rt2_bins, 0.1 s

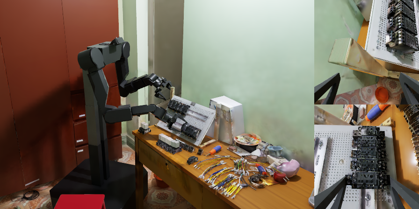R 552 -56 93, 85 17 -49, -34 -54 -77, 69. L 373 216 205, 78 -3 -62, -35 -85 -39, 99. Camera 970 -1741 874, -31 89 -34, 94 33 0

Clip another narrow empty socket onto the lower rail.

0 128 128 127 128 128 128 115 128 128 128 128 128 128 3
